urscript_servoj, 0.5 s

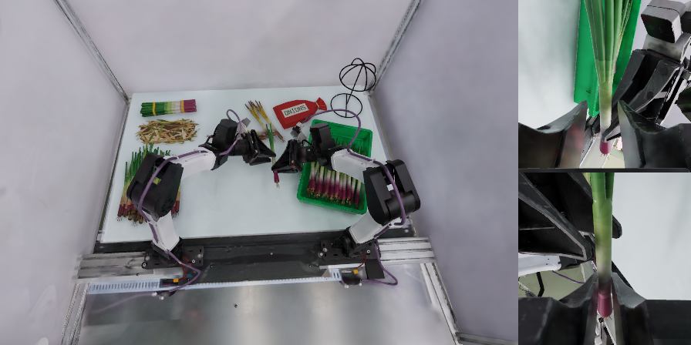R joints 18 92 48 -2 -54 45, 273 -59 128, 14 89 -42, 2 -43 -90, 13. L joints -31 106 60 12 39 -62, 321 -40 131, 24 -87 -43, 2 -43 90, 34. Camera -169 13 963, 45 -1 -89, -5 -100 -1
servoj([0.3055, 1.6056, 0.8296, -0.0278, -0.9383, 0.7841]) # right
rq_move(217) # right
servoj([-0.5486, 1.8451, 1.0532, 0.2043, 0.6757, -1.0874]) # left
rq_move(155) # left

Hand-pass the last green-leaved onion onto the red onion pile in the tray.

servoj([0.2035, 1.5086, 0.9292, -0.4870, -0.7903, 0.5392]) # right
rq_move(223) # right
servoj([-0.4702, 1.8034, 1.1993, -0.1388, 0.6455, -0.6321]) # left
rq_move(156) # left
